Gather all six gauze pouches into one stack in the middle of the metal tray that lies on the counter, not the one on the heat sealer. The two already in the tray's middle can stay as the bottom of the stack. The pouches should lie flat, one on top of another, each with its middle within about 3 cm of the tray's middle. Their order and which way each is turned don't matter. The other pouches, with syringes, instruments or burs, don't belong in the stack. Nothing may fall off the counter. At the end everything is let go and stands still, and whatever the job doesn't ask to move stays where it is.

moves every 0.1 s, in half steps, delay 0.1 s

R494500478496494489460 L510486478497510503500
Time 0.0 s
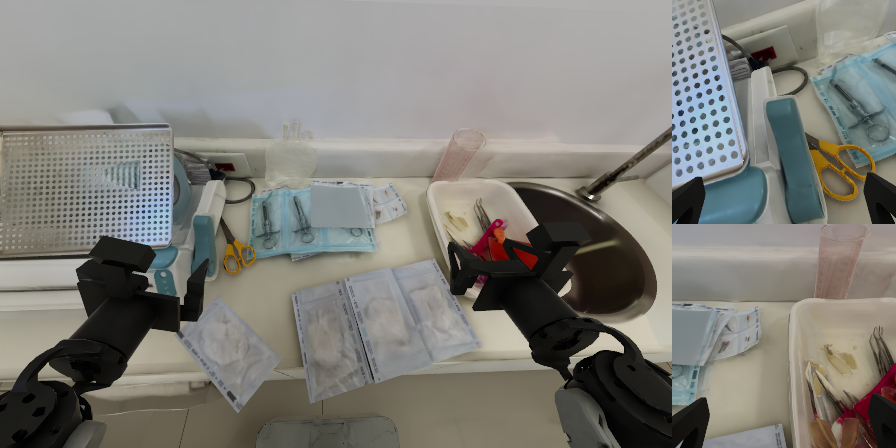C555 R556583303494535594600500506089e560573143 L437587298499538593596528490089e427571139

R486498457493488477460 L520474459493518506500
R486502443488484473460 L527466440490526509500
R490510443487486475460 L529472434489526510500
R491506452490488478473 L523474442492524509500
R487506450490488478488 L526478441490524509500
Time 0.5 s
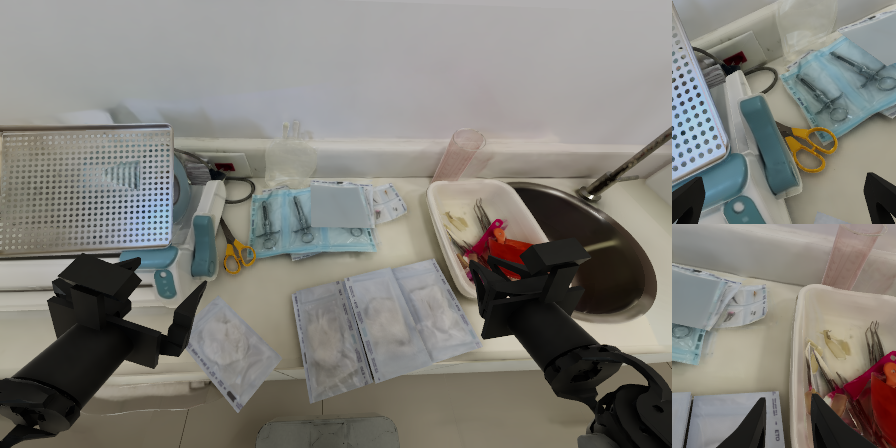C555 R554583294493542591598484515018e569569137 L443580287512544589591531472089e416564132

R488506449491486476500 L527480438490526509500
R490506454490488478500 L526480441492524509500
R491508452490488478500 L527486440490526509500
R489506449491486476500 L530488437489528510500
R490506454492488479500 L527488444492524509500
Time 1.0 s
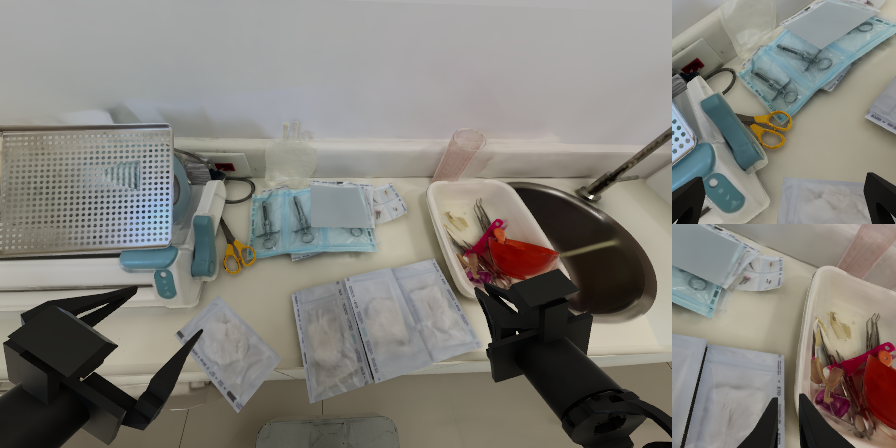C555 R551583284492549587591468526012e580562131 L450576273527552581581534451089e401553126

R491510452490488478500 L530496441490524509500
R491508452490488478500 L530498441490524509500
R490506454489488480500 L529498443492524509500
R497504472493492486500 L517500466495514507500
R496504479496494489500 L514504473494510504500
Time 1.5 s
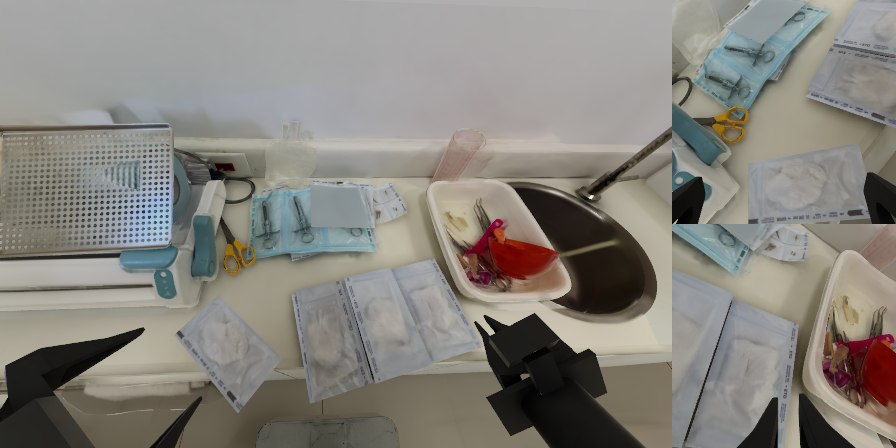C555 R549585273494557582581455537012e591556127 L456574259538560571567535434089e388542123

R494504478496494489500e511486490 L516504474495510502500
R492506473495494491500e507486488 L518502473497512503500
R494506478495496491500 L516504474497512503500
R497504481496496494500 L514504478497510503500
R498502486496496494500 L512502483497508503500
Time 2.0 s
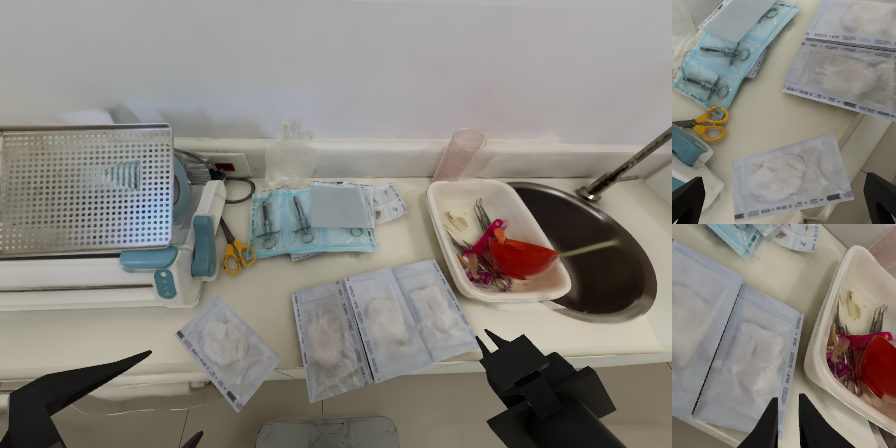C555 R548586269495559580576451541012e594553126 L459575254542563565561534428089e384537124

R496502485496496494500 L511502485497506503500
R497502488496496494500e499494493 L510502487497506501500
R495504487498496495500e494494489 L509502484497506501500
R499504488 L507502488
R499502493 L505502493e488494508
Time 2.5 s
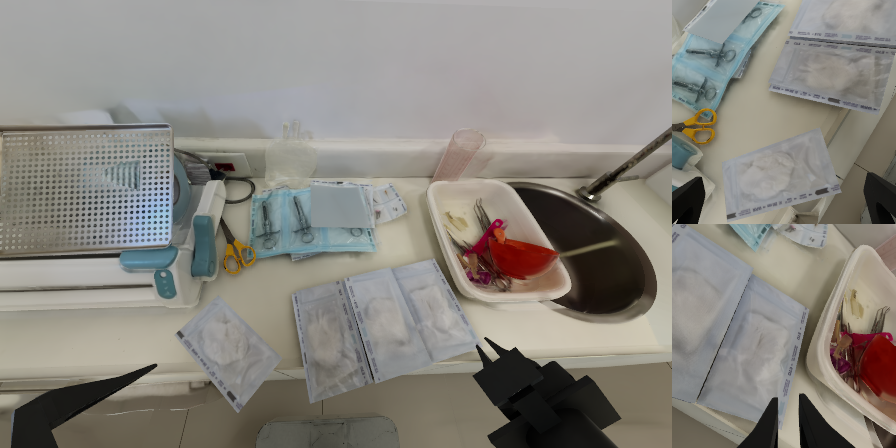C555 R547586267495561579572448545012e596552125 L461575251544565562557534425089e381535124

R498500495 L503502497e490496509
hold
hold
hold
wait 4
R499508517497492492488
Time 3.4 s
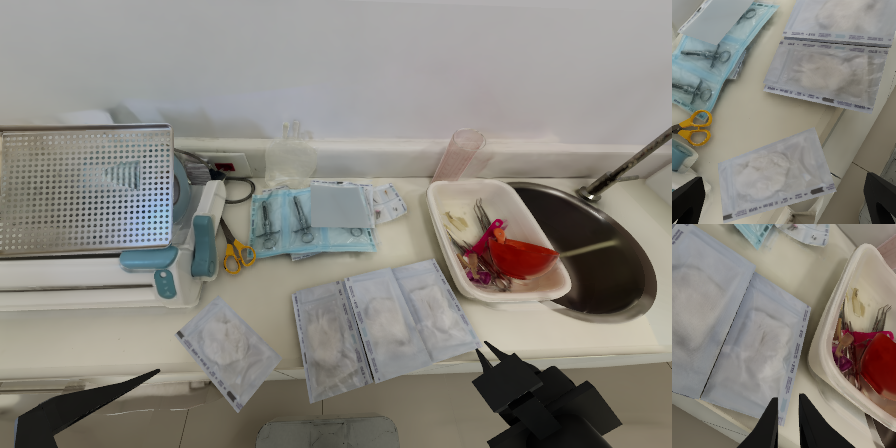C555 R547586266496561579572447545012e597552126 L462575250544565561556533424089e379534125

R497518536496484483488
R496518559499476478500
R503516578501472472500e560536607
R501514581502472470500e552534610
R500516579501474472500
